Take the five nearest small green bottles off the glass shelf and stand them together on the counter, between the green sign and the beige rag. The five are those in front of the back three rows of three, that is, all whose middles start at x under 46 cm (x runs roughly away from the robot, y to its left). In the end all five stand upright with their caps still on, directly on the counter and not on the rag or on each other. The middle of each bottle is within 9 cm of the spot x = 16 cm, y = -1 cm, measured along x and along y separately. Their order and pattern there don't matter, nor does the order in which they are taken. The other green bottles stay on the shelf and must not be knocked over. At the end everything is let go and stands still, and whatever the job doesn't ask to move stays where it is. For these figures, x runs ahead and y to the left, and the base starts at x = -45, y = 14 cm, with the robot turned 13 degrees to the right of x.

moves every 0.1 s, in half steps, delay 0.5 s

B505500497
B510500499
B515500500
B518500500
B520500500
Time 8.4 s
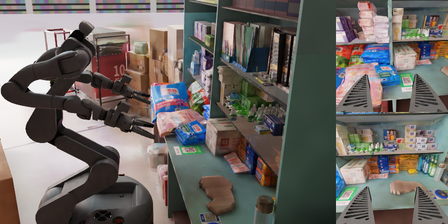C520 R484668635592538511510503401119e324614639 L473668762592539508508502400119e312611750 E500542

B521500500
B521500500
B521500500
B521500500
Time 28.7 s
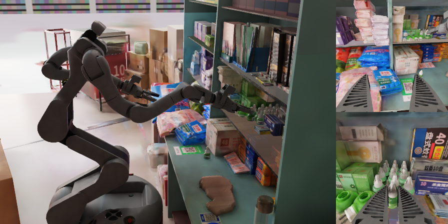C520 R615659687590537524525500403025e459646652 L488668763592539508508503400119e327611751 E500542

R498504496
R500504496
R500504496
R500504496
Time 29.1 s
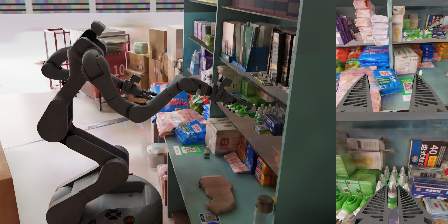C520 R610649686590537523525500403025e459646652 L488668763592539508508503400119e327611751 E500542

R500504498
hold
hold
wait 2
R482502498
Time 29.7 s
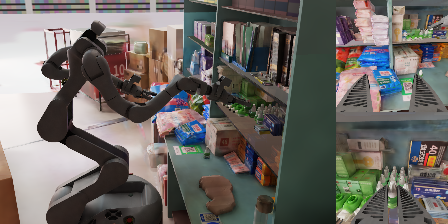C520 R610649686590537524525500403025e458646652 L488668763592539508508503400119e327611751 E500542

R464500497
R444500495
R432502494
R426510494
R426514496
R426522499
R425526503
R429536506
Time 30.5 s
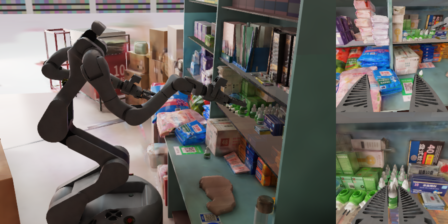C520 R602649685590537523525500403025e453650651 L488668763592539508508503400119e327611751 E500542

R433542506
R441548507498502500490
R447552507
R455558510500502500504
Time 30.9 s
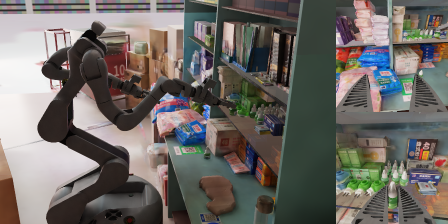C520 R588651683590537523525501403025e441655650 L488668763592539508508503400119e327611751 E500542

R461562511
R467566513500500500490
R471570513
R477570514498502500504
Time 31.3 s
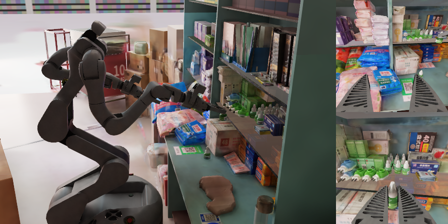C520 R575660684590537523524500403025e427660648 L488668763592539508508503400119e327611751 E500542

R480572516
R486570519500500498490
R488570517
R490570517498500500504
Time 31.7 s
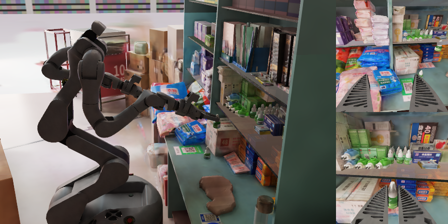C520 R568672686590537522523501403025e415661646 L488668763592539508508503400119e327611751 E500542

R490570519
R492566521500500498490
R492566519
R492568517500500498504
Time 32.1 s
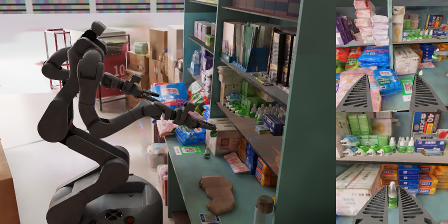C520 R565687689590537521522501403025e408661646 L488668763592539508508503400119e327611751 E500542

R494568518
R497566516
R501556514500500498490
R503532512
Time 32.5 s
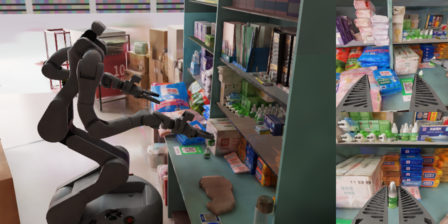C520 R563701691590538520522501402025e406661646 L488668763592539508508503400119e327611751 E500542

R503524512498498498504
R503522510
R503522510
R505516510500498496490
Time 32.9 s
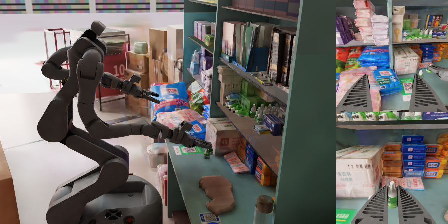C520 R562717693590538520521501402025e407661647 L488668763592539508508503400119e327611751 E500542

R503510512
R503506512500498498504
R503504514
R503502512
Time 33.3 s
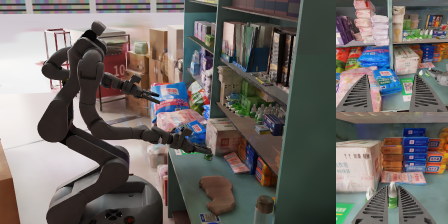C520 R561724693590539519521500402025e409661648 L488668763592539508508503400119e327611751 E500542

R503500512500498498490
R503500512
R503500512500496498504
R501502512
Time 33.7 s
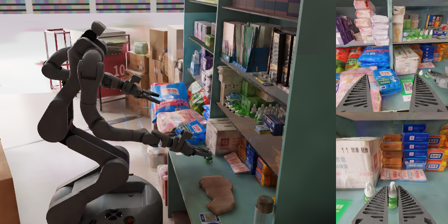C520 R561729693590539519520500402025e410661649 L488668763592539508508503400119e327611751 E500542

R501502512
R499500510500498498490
R497500510
R497500512500498500504
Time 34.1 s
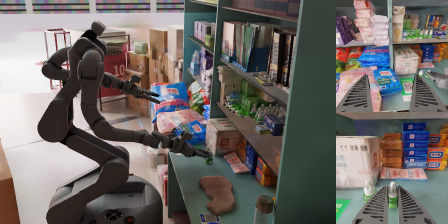C520 R562730693590538519520500402025e411661649 L488668763592539508508503400119e327611751 E500542

R497500512
R497500510
R499500508500498500490
R499500506
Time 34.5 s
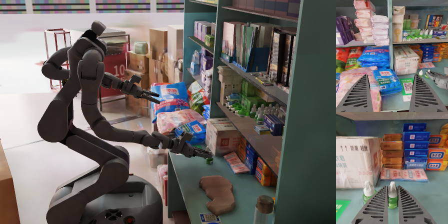C520 R562730693591537519521500402025e412661649 L488668763592539508508503400119e327611751 E500542

R500502504500498500504
hold
R500500502500500500490
hold
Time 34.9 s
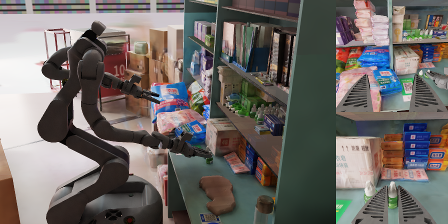C520 R562730694591537520521500402025e412661650 L488668763592539508508503400119e327611751 E500542

R500500500500500500504
hold
hold
R500500500500500500521
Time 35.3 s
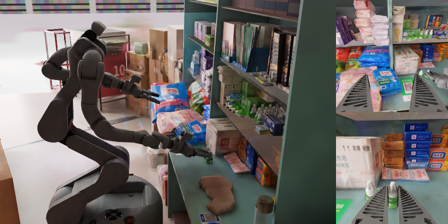C520 R562730694591537520522500402025e412661650 L488668763592539508508503400119e327611751 E500542

R500500500500500500521
R500500500500500500515
hold
hold
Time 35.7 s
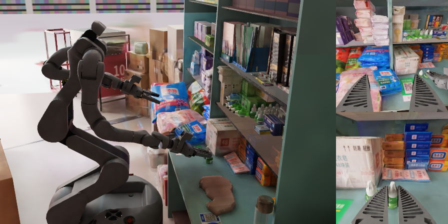C520 R562730695591537520522500402025e412661650 L488668763592539508508503400119e327611751 E500542

hold
hold
R500488500
R498476498
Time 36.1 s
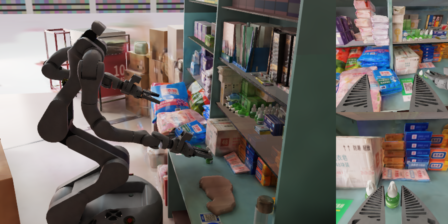C520 R562730695591537520522500402044e412661650 L488668763592539508508503400119e327611751 E500542

R494450495
R493430493
R502406480500502500489
R511394465498500500489
R522388452498500500494
R524390454
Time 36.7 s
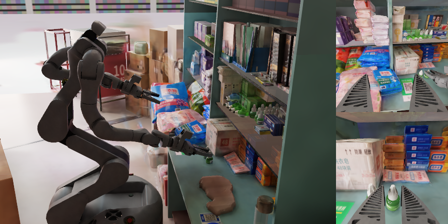C520 R562726695590537521522501402044e410661649 L488668763592539508508503400119e327611751 E500542

R528388454
R534386455
R544386458502498498500
R552388460
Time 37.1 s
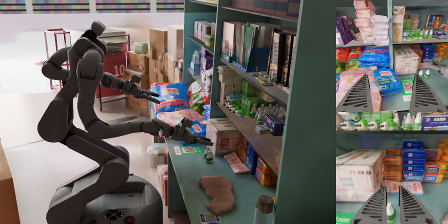C520 R563707691590537521523500403033e406661646 L488668763592539508508503400119e327611751 E500542

R561400463
R569408470
R570424476
R568440482500498498500
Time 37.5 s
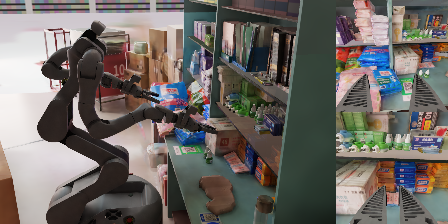C520 R568686683590538521523500403033e412662643 L488668763592539508508503400119e327611751 E500542

R568454486
R571460486
R571468490
R567474492
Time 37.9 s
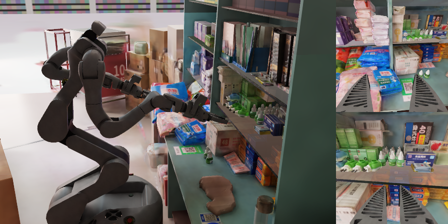C520 R579668676590538522524500403033e427661642 L488668763592539508508503400119e327611751 E500542

R551478492
R543480494
R539486495
R534488497
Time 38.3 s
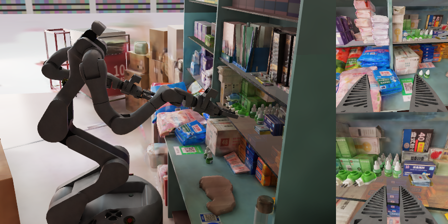C520 R592661674590538523525500403033e441657643 L488668763592539508508503400119e327611751 E500542

R530488497
R524490498
R520490498
R514490499
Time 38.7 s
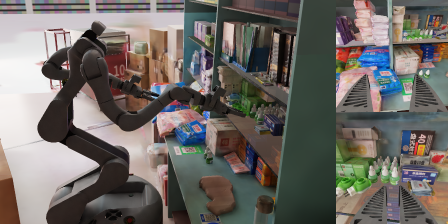C520 R601659674590538523525499403033e449653643 L488668763592539508508503400119e327611751 E500542

R512490499
R514492499
R514492499
R514492499
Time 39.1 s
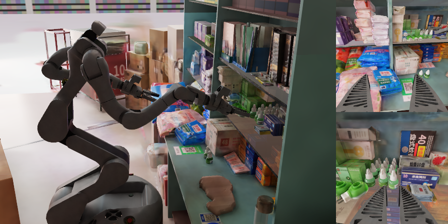C520 R606659673590538523525500403033e453651644 L488668763592539508508503400119e327611751 E500542

R512492501
R508494501
R506494501
R504494502
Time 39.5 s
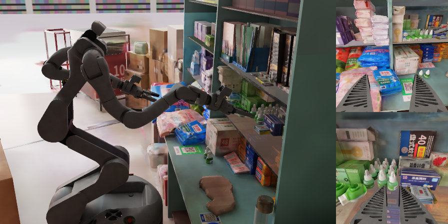C520 R608659673590538523524500403033e454650644 L488668763592539508508503400119e327611751 E500542

R502492500
R502492500
R502494500
R502496500
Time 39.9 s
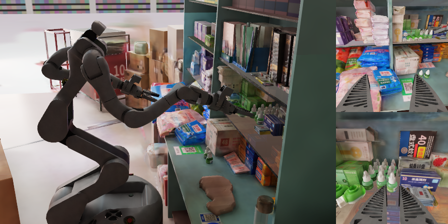C520 R609658673590538522524500403033e456650644 L488668763592539508508503400119e327611751 E500542

R502496500
hold
hold
hold
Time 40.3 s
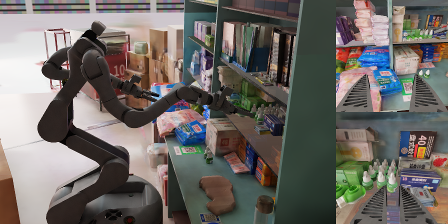C520 R610658673590538523524500403033e456650644 L488668763592539508508503400119e327611751 E500542

hold
R516504503
R532506507
R549510514
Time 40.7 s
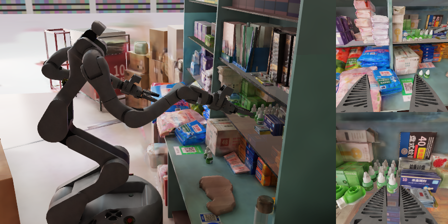C520 R610658673590537523524500403033e456649644 L488668763592539508508503400119e327611751 E500542

R559512519
R555512515
R545508512
R531506511
R521504508
R510502505500498500485
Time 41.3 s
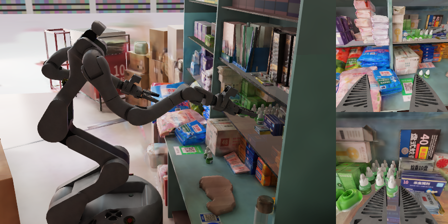C520 R617660675590537523524501403033e460646645 L488668763592539508508503400119e327611751 E500542

R504500504500498500485
R502502500498500500492
R500502500498500500493
R500502500498500500493
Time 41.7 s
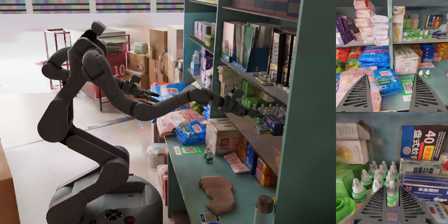C520 R625662676590537523524501403033e466642647 L488668763592539508508503400119e327611751 E500542

hold
R498492498
R498482498
R488460495
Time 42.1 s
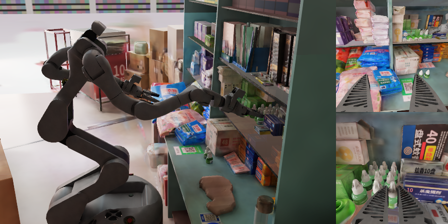C520 R626662677590537524525501403025e467641647 L488668763592539508508503400119e327611751 E500542

R479442492
R473448488
R471470487
R481492490
R493502493
R498508496
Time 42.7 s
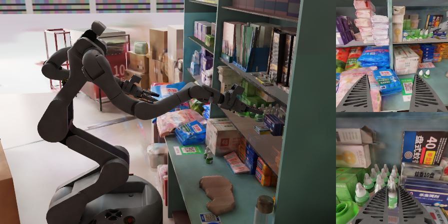C520 R624656678590537524526499403025e467641647 L488668763592539508508503400119e327611751 E500542

R498506496
R498506496
R498506496
R498504498
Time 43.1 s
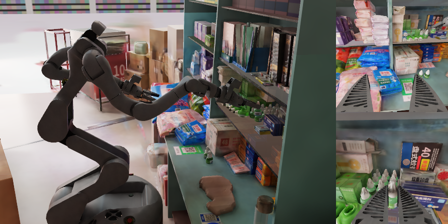C520 R620649676590537524526499403025e466642646 L488668763592539508508503400119e327611751 E500542

R500502498
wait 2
R482502498
R464502497
R444504497
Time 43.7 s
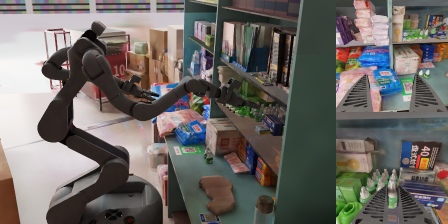C520 R620649676590537523525500403025e465642646 L488668763592539508508503400119e327611751 E500542

R432504496
R424506495
R424508495
R424512497
R424514497
R424518501
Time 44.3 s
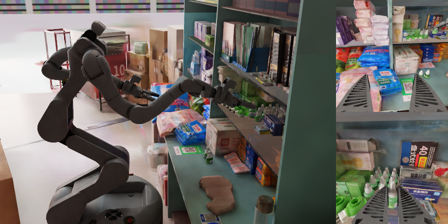C520 R612649675590537523525500403025e460646645 L488668763592539508508503400119e327611751 E500542

R425522503
R427530506
R429536510500502502490
R432544514
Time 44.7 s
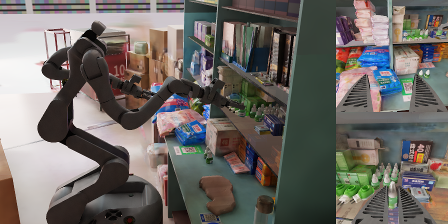C520 R597649675590537523525500403025e450653644 L488668763592539508508503400119e327611751 E500542

R436546516
R442550515500500500504
R446554515
R452558518500502500490
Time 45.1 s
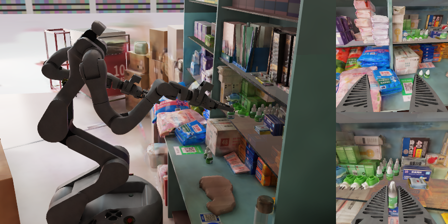C520 R583653674590537523524500403025e437658644 L488668763592539508508503400119e327611751 E500542

R456560520
R460564521e437502482
R464568521498500500504e443500483
R468570523
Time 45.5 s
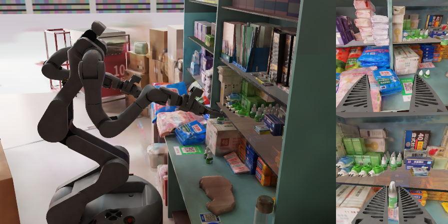C520 R571662677590538522524501403025e422661643 L488668763592539508508503400119e327611751 E500542

R470570521500500500490
R474568522
R476568524500500500504
R476568524
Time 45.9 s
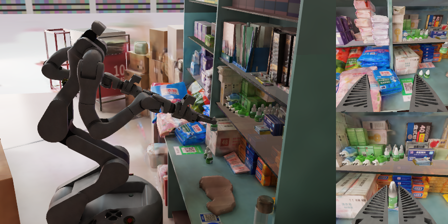C520 R563674681590537521523501403025e410662641 L488668763592539508508503400119e327611751 E500542

R476568524498500500490
R476568526
R478566526500500498504
R480568522
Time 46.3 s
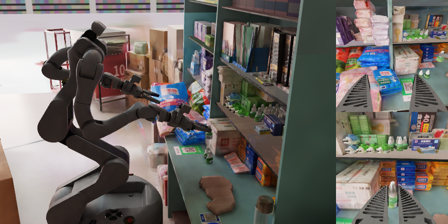C520 R558687685590538521523501403025e401661640 L488668763592539508508503400119e327611751 E500542

R482568521500500500490
R486568517
R491562515500500498504
R497536512
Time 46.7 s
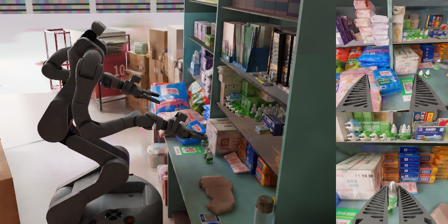C520 R553701689590538521522500402025e397661641 L488668763592539508508503400119e327611751 E500542

R501526510500498498490
R503526510
R501526512500498498504
R501518514
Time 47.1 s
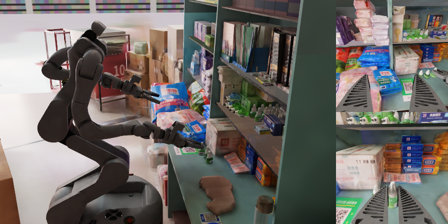C520 R550716691590538520521501402025e396660642 L488668763592539508508503400119e327611751 E500542

R501514512500498498490
R503510512
R503506512500498498504
R503502512
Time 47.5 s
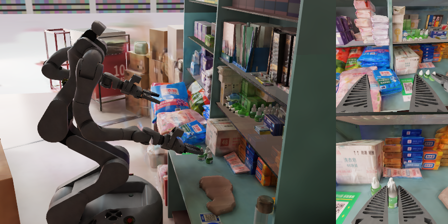C520 R549724691590538519521500402025e398661643 L488668763592539508508503400119e327611751 E500542

R501502512500498498490
R501502514
R501502514500496498504
R501502512
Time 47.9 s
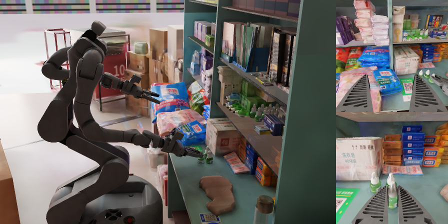C520 R549728691590538519521500402025e399661644 L488668763592539508508503400119e327611751 E500542

R499502510500498498490
R499502510
R497502510498498500504
R497500510
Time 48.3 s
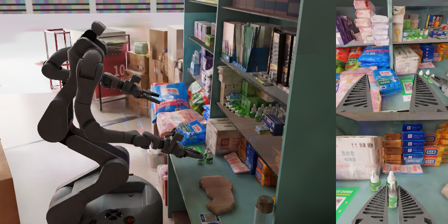C520 R549730691590538519520501402025e400661645 L488668763592539508508503400119e327611751 E500542

R497502510500498500490
R497502508
R497500506500498500504
R497500506
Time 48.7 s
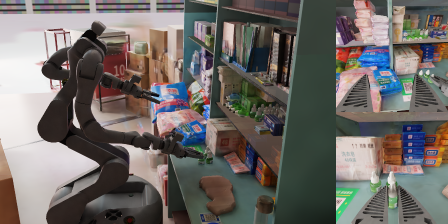C520 R550730692591537519521501402025e401661645 L488668763592539508508503400119e327611751 E500542

R497502506500498500490
R500502504
R500500502500500500504
hold
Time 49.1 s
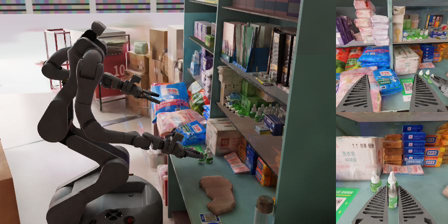C520 R550730692591537520521500402025e401661645 L488668763592539508508503400119e327611751 E500542

R500502502500500500521
R500500502500500500521
R500498500500500500515
R502496500
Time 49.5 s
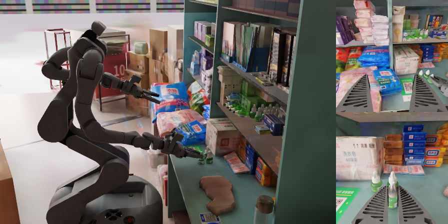C520 R550730692591537520521501402025e401661645 L488668763592539508508503400119e327611751 E500542

hold
hold
hold
R500488500
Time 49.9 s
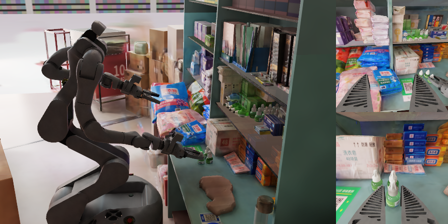C520 R549731693591537520521501402043e401661645 L488668763592539508508503400119e327611751 E500542

R498476500
R494452497
R493434493
R509412485498496500486
R524402474498494502486
R541396469500492502493
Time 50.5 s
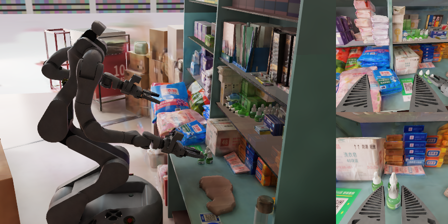C520 R550728693591537520522501402044e400661645 L488668763592539508508503400119e327611751 E500542

R547398472500488500500
R555394471500486498500
R557392471500486498500
R560392475500484498500
